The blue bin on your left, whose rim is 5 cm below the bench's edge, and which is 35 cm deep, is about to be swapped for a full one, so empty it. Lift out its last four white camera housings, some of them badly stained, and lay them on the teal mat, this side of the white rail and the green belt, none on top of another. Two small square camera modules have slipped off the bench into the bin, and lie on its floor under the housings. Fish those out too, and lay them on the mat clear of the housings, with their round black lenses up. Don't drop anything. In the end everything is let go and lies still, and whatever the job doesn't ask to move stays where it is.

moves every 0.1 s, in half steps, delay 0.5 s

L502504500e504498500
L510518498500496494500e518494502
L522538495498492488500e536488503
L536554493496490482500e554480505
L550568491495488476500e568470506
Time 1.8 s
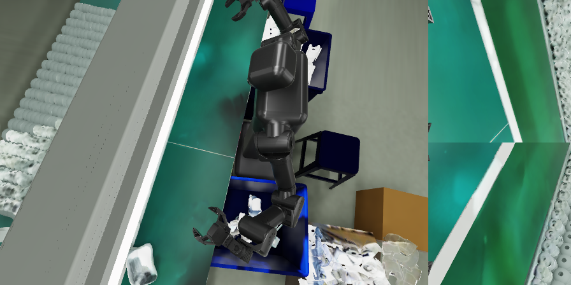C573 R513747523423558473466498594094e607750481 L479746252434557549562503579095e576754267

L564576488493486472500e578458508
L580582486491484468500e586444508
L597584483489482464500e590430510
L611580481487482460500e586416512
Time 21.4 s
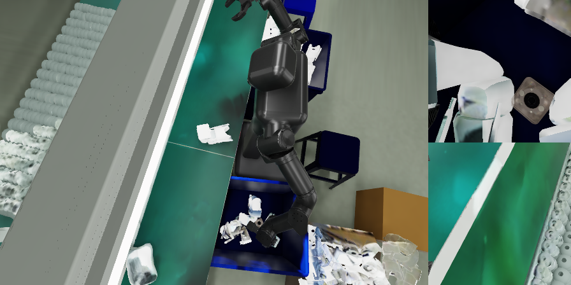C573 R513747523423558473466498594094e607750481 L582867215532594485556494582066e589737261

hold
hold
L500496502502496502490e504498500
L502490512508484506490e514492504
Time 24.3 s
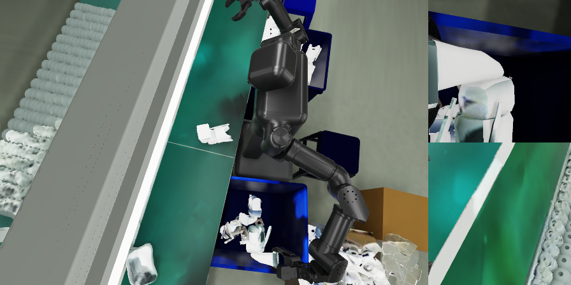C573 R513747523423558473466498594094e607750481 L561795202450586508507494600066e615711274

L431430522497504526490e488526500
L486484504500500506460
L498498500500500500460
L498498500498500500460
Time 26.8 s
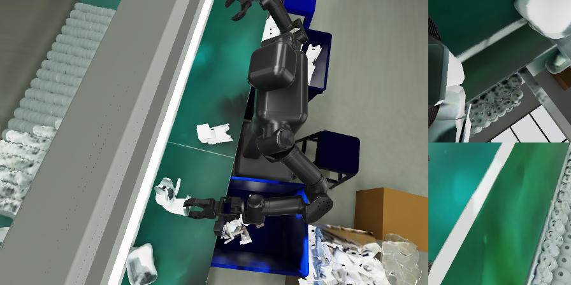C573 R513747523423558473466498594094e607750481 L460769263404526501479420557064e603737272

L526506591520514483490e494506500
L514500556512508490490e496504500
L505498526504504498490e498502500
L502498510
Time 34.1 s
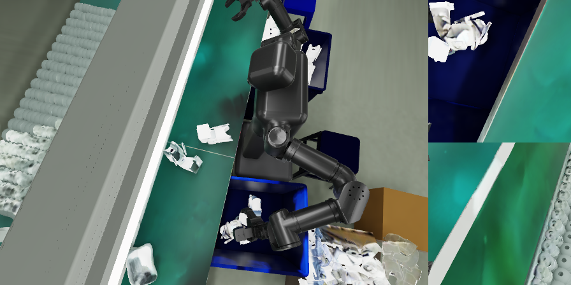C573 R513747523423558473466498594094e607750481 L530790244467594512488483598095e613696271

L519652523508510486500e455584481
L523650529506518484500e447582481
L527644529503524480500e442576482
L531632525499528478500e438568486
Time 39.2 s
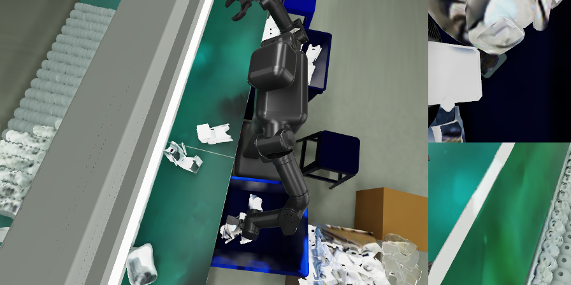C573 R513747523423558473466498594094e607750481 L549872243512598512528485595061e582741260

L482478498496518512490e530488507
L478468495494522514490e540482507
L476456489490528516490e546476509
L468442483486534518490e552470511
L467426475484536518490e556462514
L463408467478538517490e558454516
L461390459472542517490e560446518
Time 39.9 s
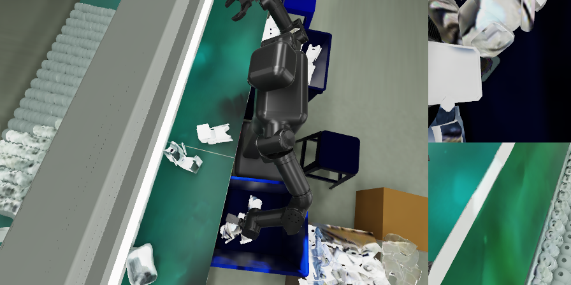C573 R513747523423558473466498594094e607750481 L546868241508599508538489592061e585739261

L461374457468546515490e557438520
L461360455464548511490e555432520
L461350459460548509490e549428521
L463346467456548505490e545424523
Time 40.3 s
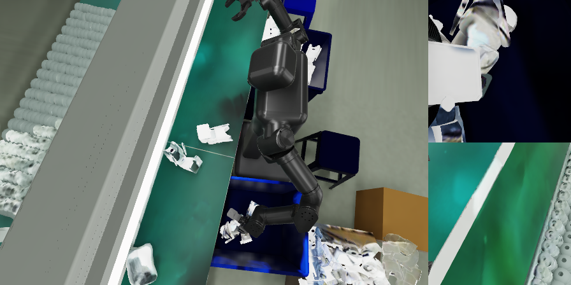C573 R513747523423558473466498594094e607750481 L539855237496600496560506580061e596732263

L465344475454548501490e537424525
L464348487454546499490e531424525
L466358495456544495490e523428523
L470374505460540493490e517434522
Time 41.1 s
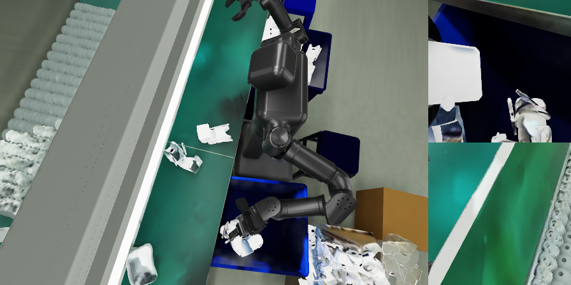C573 R513747523423558473466498594094e607750481 L522799223469583454591539510061e614706271

L498486502494504500490e502492504
L500494496
hold
hold
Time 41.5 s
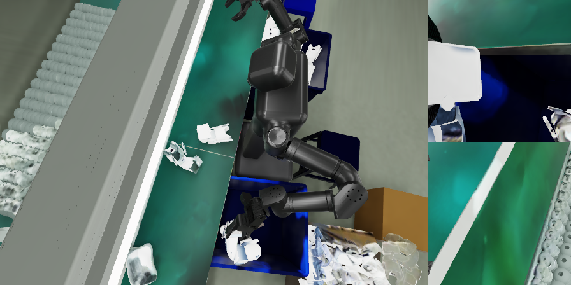C573 R513747523423558473466498594094e607750481 L517779226461573444592534480061e616695275

hold
L490496500498504500490e498500498
L462488505492518504490e490502488
L420478514484536510490e481506475
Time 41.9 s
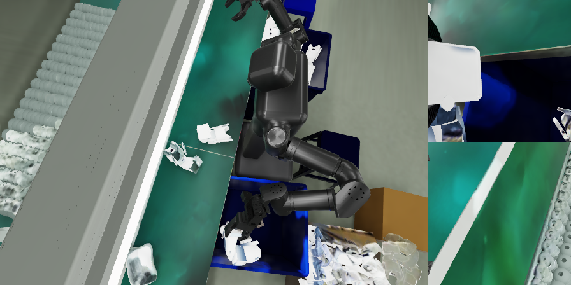C573 R513747523423558473466498594094e607750481 L516775226460571442592532475061e617693276

L387470531480552511490e471510465
L364464554476566513490e463512457
L354462578472578515490e453516451
L357468606472586513490e445518448
L372478629470592509490e437518446
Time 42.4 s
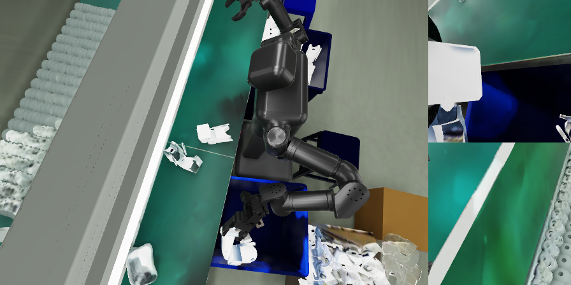C573 R513747523423558473466498594094e607750481 L510774228453568444588533466061e615693274

L394492639468594507490e431520448
L420508640468592503490e427520452
L446522631468588497490e425518456
L467532613468582493490e425516462
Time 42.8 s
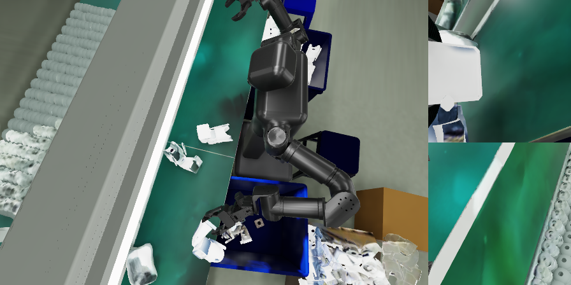C573 R513747523423558473466498594094e607750481 L483767242423553466555529422061e607696265

L484538588468572491490e427516468
L492538562470562489490e433514476
L495534542474552489490e441512480
L493526524478538491490e448508487
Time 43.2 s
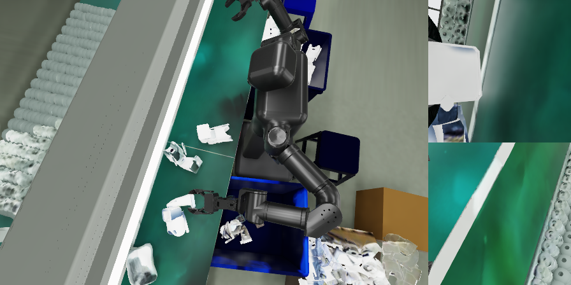C573 R513747523423558473466498594094e607750481 L464768272414549513490510401061e593699255

L494518512482526496490e462506491
L496508504488516498490e478504495
L496502498496506500490e492502498
L494496496
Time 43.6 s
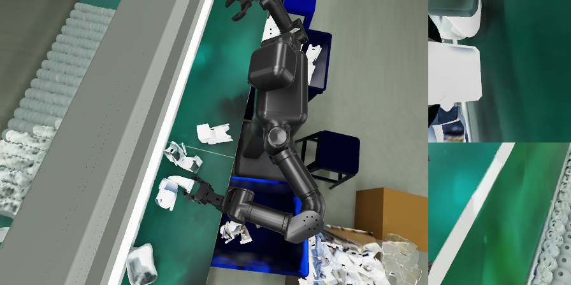C573 R513747523423558473466498594094e607750481 L462777290433561542442493419061e579702249

L496496498
hold
hold
hold
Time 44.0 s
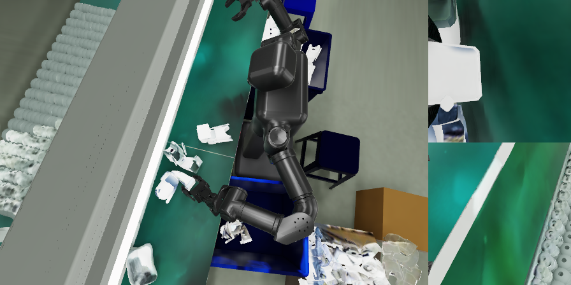C573 R513747523423558473466498594094e607750481 L462781293444569546429487431061e572703247

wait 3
L498510498
L498518498
L502524500
L504518500
L504516500
L502518500
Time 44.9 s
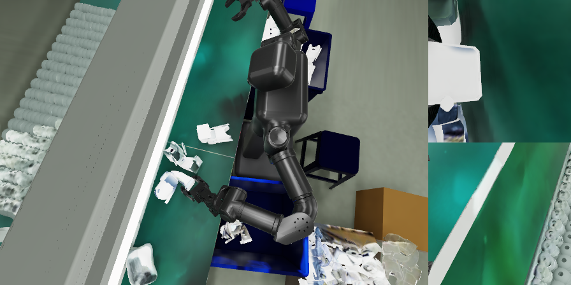C573 R513747523423558473466498594094e607750481 L461780292443568546429487431061e572703247

L502514500
L502512500
L502510500
L504508500500500498534
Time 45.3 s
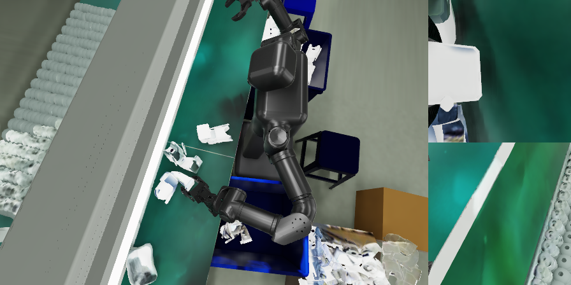C573 R513747523423558473466498594094e607750481 L461783292443568546429487431061e571704247

L504506500500500498534
L502504500500500498531
L502504500500500498516
L504506498
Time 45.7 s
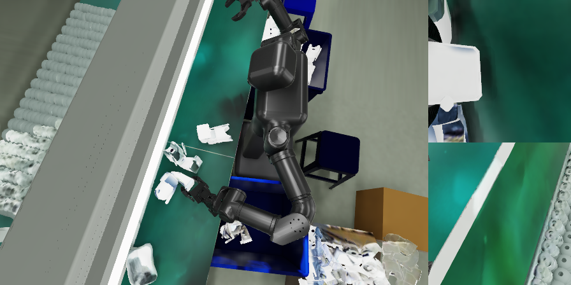C573 R513747523423558473466498594094e607750481 L461785292443568546429487431061e570704246

L504504498
L504504500
hold
L508494494
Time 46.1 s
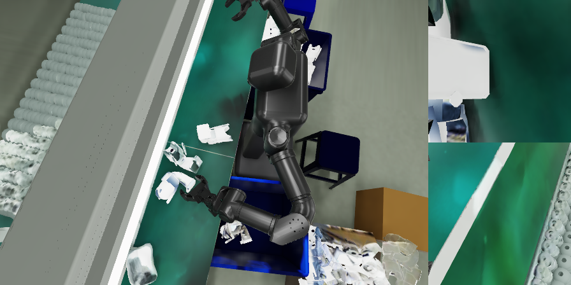C573 R513747523423558473466498594094e607750481 L461785292443568546429487431093e570704246

L514486488
L510486492
L510484492
L512480490
L508484490
L502494498
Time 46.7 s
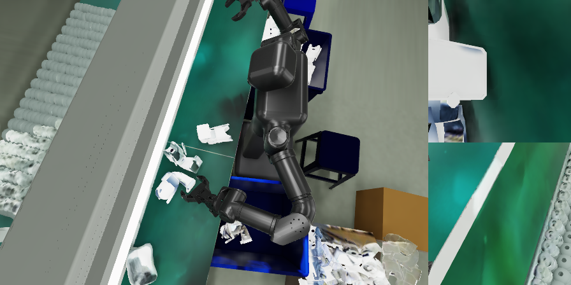C573 R513747523423558473466498594094e607750481 L462785292444568546429488431095e571704247

hold
hold
hold
L502500488500494500500e510500502
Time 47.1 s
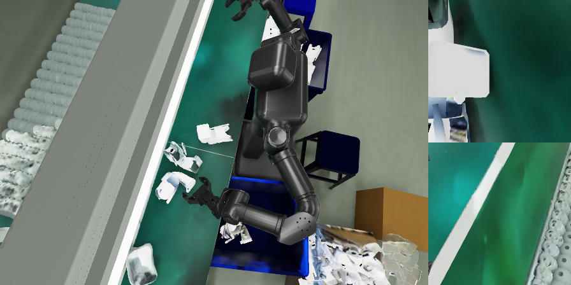C573 R513747523423558473466498594094e607750481 L465782290444568546429488431095e575703247

L509506454506474500500e534498509
L525516405514448500500e563498520
L548528357520426499500e587498532
L579538320522406499500e603500547
L617548301522394497500e612502561
L660562300522388495500e610506575
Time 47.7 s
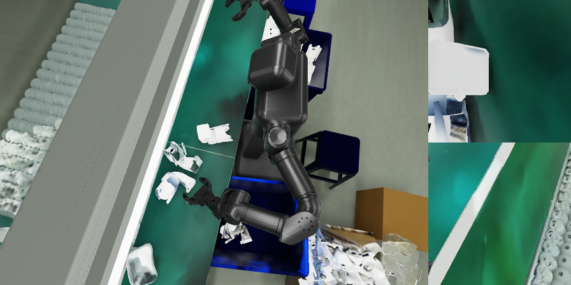C573 R513747523423558473466498594094e607750481 L465782287441568544432488428095e578702249

L693570319520386493500e602508583
L716574358520392489500e590510584
L709568404518408490500e572508580
L672556443514428492500e550508563
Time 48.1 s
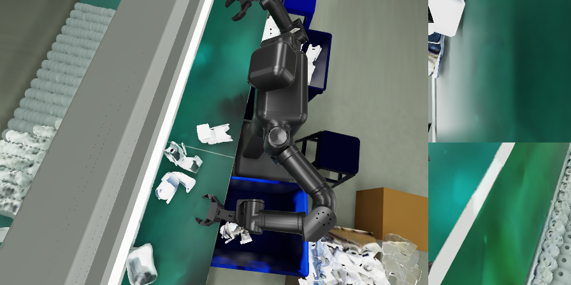C573 R513747523423558473466498594094e607750481 L477787257424564514482500402095e595702256

L609538475510456494500e529506539
L542516493504484498500e512504516
L508504498
hold
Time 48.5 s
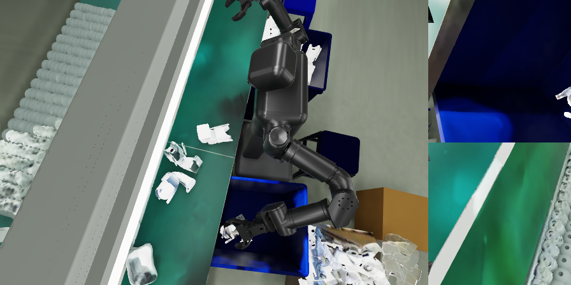C573 R513747523423558473466498594094e607750481 L516800223437570466557512419095e614703271

hold
hold
L500510496502496502500e500510500
L502532492506486506500e496530496
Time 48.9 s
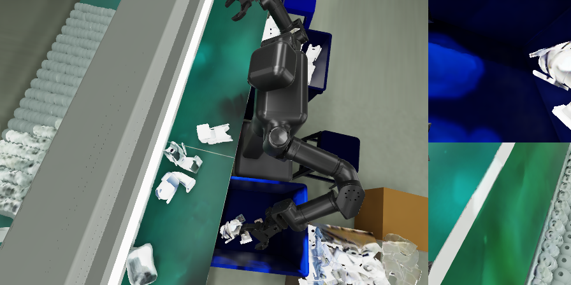C573 R513747523423558473466498594094e607750481 L535807217450574455577514437095e620704279

L504566490514472512500e492556494
L508602492520460517500e484582492
L512634496522452517500e472602491
L516660506524446513500e458616491
L518674518524446505500e444620492
L517676528520448499500e430618494
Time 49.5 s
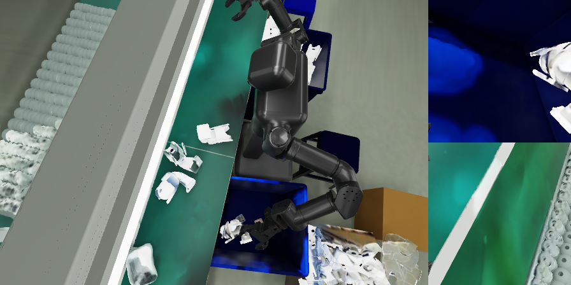C573 R513747523423558473466498594094e607750481 L535811216451573453581518444095e619709279

L517666532516452494500e420610496
L517646534510458488500e414598498
L515618522504462484500e412582500
L510588512500470484500e416566500
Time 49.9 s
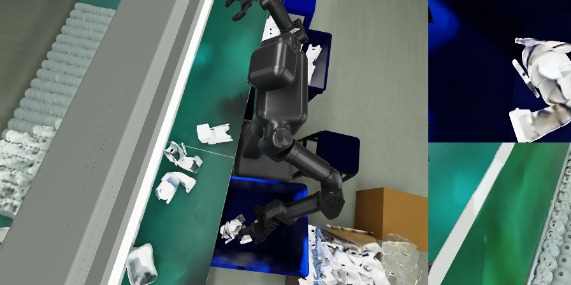C573 R513747523423558473466498594094e607750481 L539838215461576448592533479095e613728277

L506558500496478486500e428548500
L506534494494484490500e444532500
L500518494496490494500e466518499
L498506498e484508500
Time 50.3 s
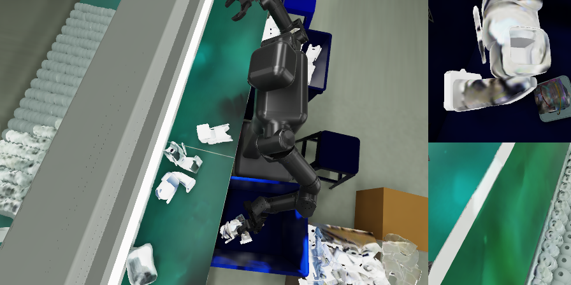C573 R513747523423558473466498594094e607750481 L545869220485582446595528515095e598748276

hold
hold
hold
hold
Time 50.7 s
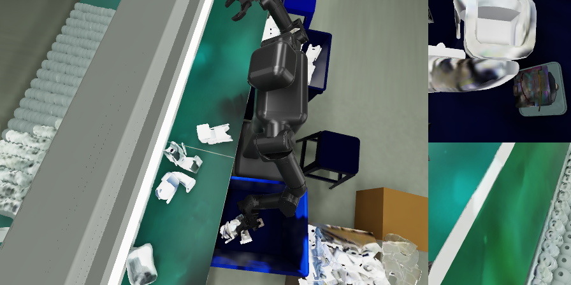C573 R513747523423558473466498594094e607750481 L547880220500582443594520529095e586757276

L502510492500500500479
L504520486498500500479
L504516488498498500482
L502516492500498500483
L500518488500500500490
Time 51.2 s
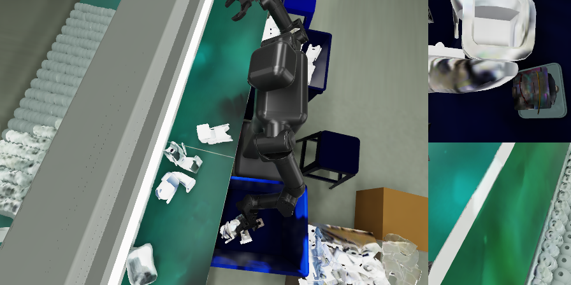C573 R513747523423558473466498594094e607750481 L547880220502582442593519530095e584758276

L502516490500500500493
L502516492
L500516490
L500516490
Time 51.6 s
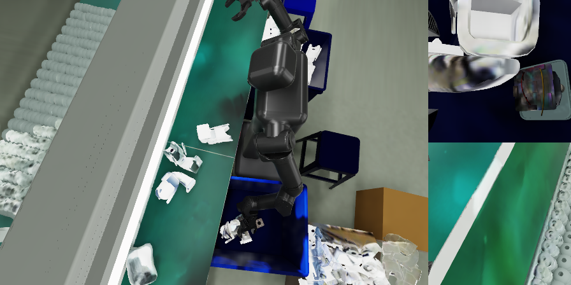C573 R513747523423558473466498594094e607750481 L547883217502581442593519530074e582760277

L498510494
L500506498500500500460
L500504500500500500460
L500502502500500500460
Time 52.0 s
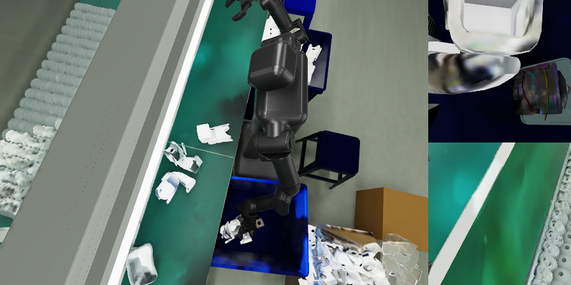C573 R513747523423558473466498594094e607750481 L548886215502581442593519530066e578762278

L500502502500500500460
L500502504500500500460
L500502504500500500460
L500490502
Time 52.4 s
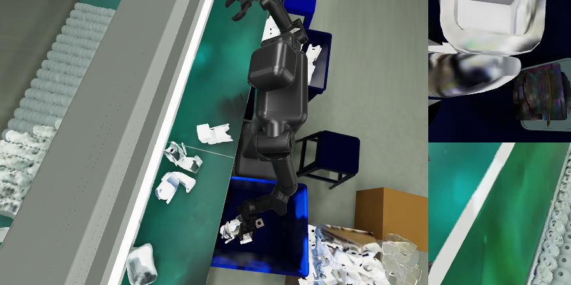C573 R513747523423558473466498594094e607750481 L548888214502581441593519530053e576764279

L500478502
L500474496
L500470490
L498468492
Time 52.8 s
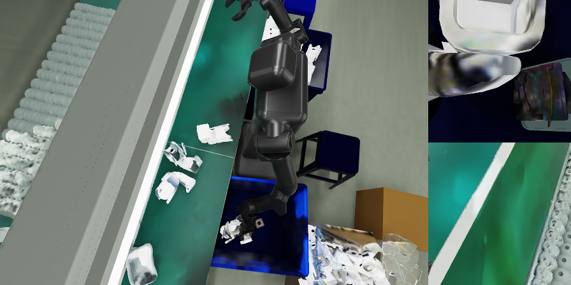C573 R513747523423558473466498594094e607750481 L548888214502581441593519530049e576763279

L498470492
L498482492
L500492494
L498494492
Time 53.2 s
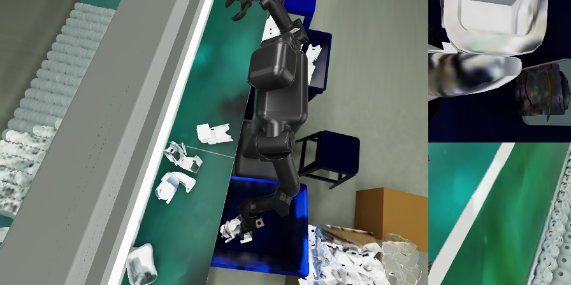C573 R513747523423558473466498594094e607750481 L548885215502581442593519530049e579761277

L498494492
L498494492
L498494492
L498496494
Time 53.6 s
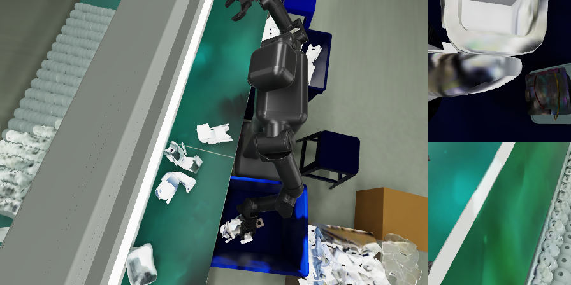C573 R513747523423558473466498594094e607750481 L548881215502581442593519530049e582759275

hold
hold
hold
hold
hold
